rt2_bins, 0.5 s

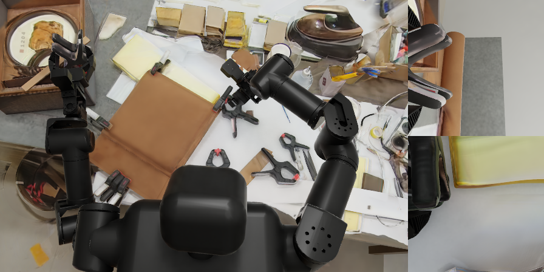R 559 -107 11, 20 25 -95, 77 -63 0, 22. L 608 445 252, 98 20 4, 20 -98 -1, 89. Camera -37 5 1167, 36 0 -93, 4 -100 1

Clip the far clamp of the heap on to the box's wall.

0 111 102 137 119 133 128 255 84 108 132 141 119 118 0
